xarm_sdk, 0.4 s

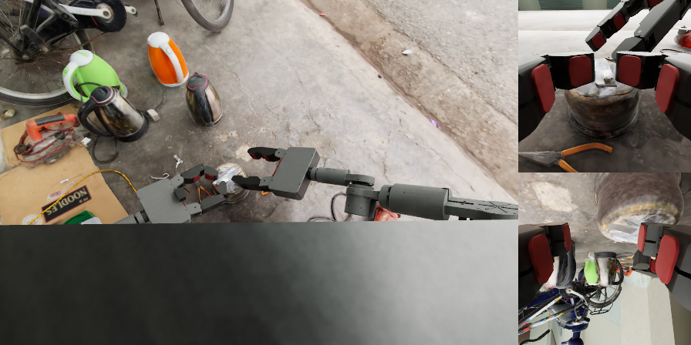R 556 47 109, 36 74 -56, -89 45 2, 106. L 500 131 121, 54 -81 -24, -84 -55 -6, 2. Base. Camera 139 1 979, 41 -1 -91, -1 -100 0
right.set_servo_cartesian([555.9, 47.5, 108.8, 177.9, 55.8, -118.3])
right.set_gripper_position(850)
left.set_servo_cartesian([500.2, 131.1, 121.4, -167.0, -75.7, -69.5])
left.set_gripper_position(19)
base.move(0.0, 0.0, 0.0)

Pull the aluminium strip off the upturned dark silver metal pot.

right.set_servo_cartesian([556.5, 45.4, 105.9, 179.6, 54.6, -117.0])
left.set_servo_cartesian([500.3, 129.5, 148.4, -167.1, -75.9, -69.4])
left.set_gripper_position(0)
base.move(-0.1, 0.0, 0.0)
